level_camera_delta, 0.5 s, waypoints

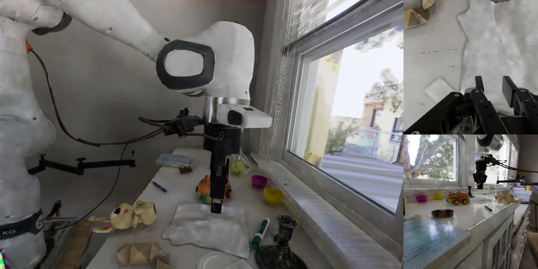R 49 202 394, 1 100 0, 14 -1 99, 30. Camera 285, 1 15 99, 100 -8 0

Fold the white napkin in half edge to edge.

R497555470499500501499
